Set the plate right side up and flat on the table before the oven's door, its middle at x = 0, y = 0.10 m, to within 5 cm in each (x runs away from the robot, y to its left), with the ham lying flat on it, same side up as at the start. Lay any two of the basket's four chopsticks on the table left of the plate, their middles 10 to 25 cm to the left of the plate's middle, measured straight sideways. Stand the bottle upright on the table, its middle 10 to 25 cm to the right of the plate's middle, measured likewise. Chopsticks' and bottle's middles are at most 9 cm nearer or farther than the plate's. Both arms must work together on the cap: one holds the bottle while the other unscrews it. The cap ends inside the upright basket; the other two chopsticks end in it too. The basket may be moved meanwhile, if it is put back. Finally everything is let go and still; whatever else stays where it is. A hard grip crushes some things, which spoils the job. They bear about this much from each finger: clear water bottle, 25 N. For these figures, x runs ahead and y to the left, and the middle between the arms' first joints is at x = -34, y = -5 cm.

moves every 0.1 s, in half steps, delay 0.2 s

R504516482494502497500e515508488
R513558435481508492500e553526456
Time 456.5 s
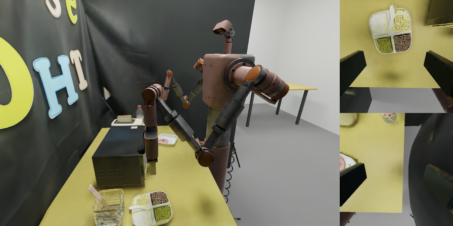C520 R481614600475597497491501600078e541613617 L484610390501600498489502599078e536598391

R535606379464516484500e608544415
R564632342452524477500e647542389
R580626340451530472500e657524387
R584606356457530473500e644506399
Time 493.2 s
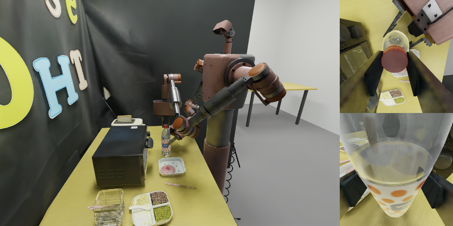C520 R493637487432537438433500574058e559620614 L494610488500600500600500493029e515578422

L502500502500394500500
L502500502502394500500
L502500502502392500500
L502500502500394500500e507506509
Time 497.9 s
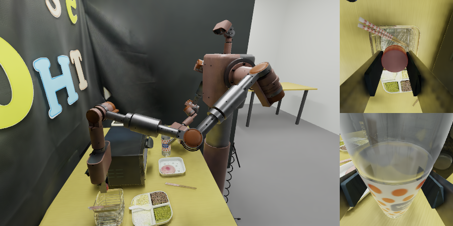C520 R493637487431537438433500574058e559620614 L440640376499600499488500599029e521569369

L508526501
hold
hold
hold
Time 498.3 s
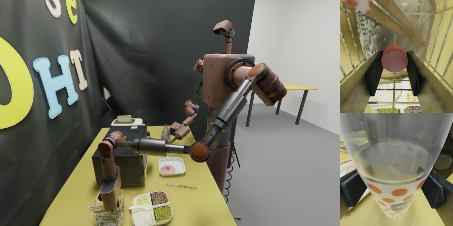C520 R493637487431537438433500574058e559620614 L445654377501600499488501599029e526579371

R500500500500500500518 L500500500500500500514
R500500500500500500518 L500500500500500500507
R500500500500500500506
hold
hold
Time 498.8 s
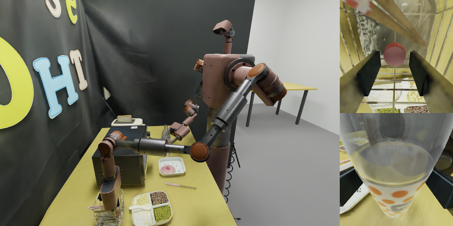C520 R493637487431537438433500574076e559620615 L445654377501600499488501599036e526578371

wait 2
R524466523 L494452499
R547434545 L488406499
R559420553e567500536 L480382500
R558422555e579500531 L480380498
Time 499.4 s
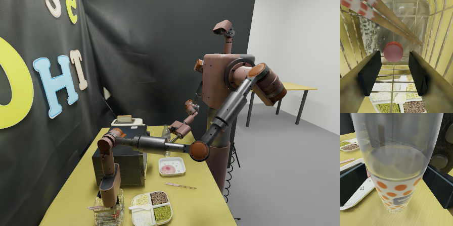C520 R498631490432537437432500573076e563620617 L444646377501600499488501599036e525576370

R534454534 L488428499
R509484511 L494476499
hold
hold
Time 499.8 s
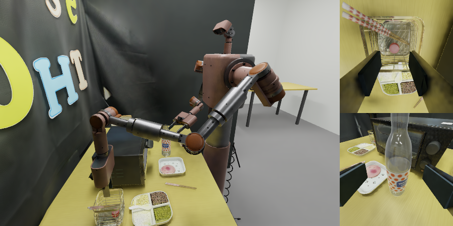C520 R506621497432538437432501573076e571619622 L440630377499600499488500599036e521569369

hold
hold
hold
hold
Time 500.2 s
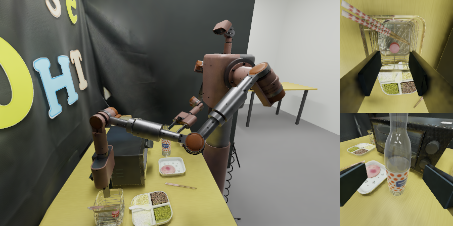C520 R506621497432538437432501574076e571619622 L440630377500600499488500599036e521569369

hold
hold
hold
hold
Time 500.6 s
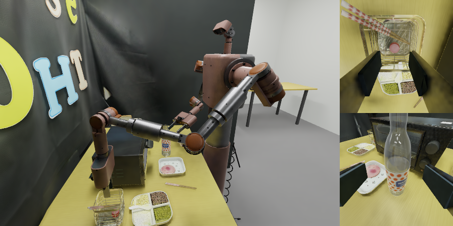C520 R506621497432538437432501574076e571619622 L440630377500600499488500599036e521569369

hold
hold
hold
hold
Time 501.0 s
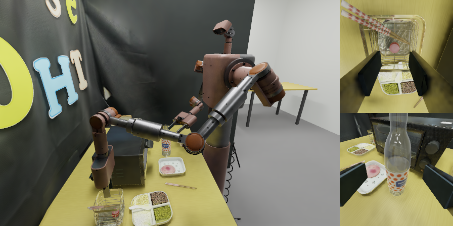C520 R506621497432538437432501574076e571619622 L440630377500600499488500599036e521569369

done
